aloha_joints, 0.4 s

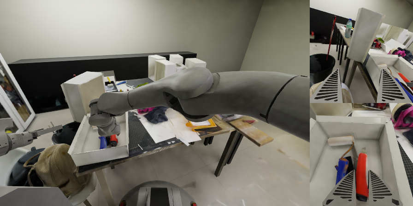R joints 2 25 -119 -50 152 -12 -53, 310 270 59, 52 14 -84, 27 -96 0, 36. L joints 112 43 -45 -93 -48 36 -38, 262 574 142, 90 -18 -40, -7 -96 28, 113. Base. Camera -235 22 590, 87 1 -50, 1 -100 0
[1.948, 0.744, -0.778, -1.619, -0.830, 0.636, -0.656, 0.94, 0.034, 0.439, -2.071, -0.868, 2.650, -0.217, -0.919, 0.30, 0.000, 0.000, 0.000]

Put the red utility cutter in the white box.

[1.948, 0.744, -0.778, -1.619, -0.830, 0.636, -0.656, 0.95, -0.038, 0.440, -2.021, -0.818, 2.548, -0.246, -0.924, 0.00, 0.000, 0.000, 0.000]
